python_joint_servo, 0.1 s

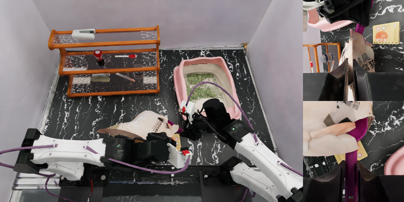R joints 32 49 36 -31 -31 -16, 160 -113 138, 25 76 -61, 91 -39 -11, 20. L joints -90 75 67 -32 -34 32, 102 -31 231, 56 -63 -54, -71 -1 -71, 6. Camera -166 10 934, 51 1 -86, 0 -100 -1
right.servo_j([0.564, 0.853, 0.625, -0.544, -0.543, -0.288])
right.gripper.move(0.020)
left.servo_j([-1.572, 1.317, 1.164, -0.562, -0.586, 0.554])
left.gripper.move(0.006)

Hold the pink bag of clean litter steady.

right.servo_j([0.564, 0.853, 0.625, -0.542, -0.543, -0.288])
right.gripper.move(0.000)
left.servo_j([-1.577, 1.312, 1.162, -0.536, -0.579, 0.551])
left.gripper.move(0.000)
